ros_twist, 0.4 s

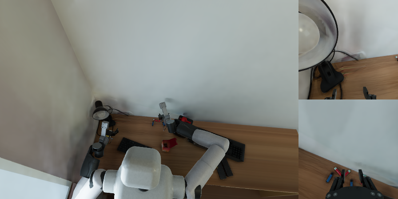R 560 -95 149, 69 20 -70, 36 -93 8, 35. L 401 293 127, 81 -10 -58, -13 -99 0, 70. Camera -89 -8 1362, 54 2 -84, 9 -100 3

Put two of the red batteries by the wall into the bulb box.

right_twist: {linear: {x: 0.013, y: -0.107, z: -0.158}, angular: {x: 0.15, y: -0.03, z: -0.97}}
right_gripper: {position: 0.036}
left_twist: {linear: {x: 0.000, y: 0.000, z: 0.000}, angular: {x: 0.00, y: 0.00, z: 0.00}}
left_gripper: {position: 0.070}
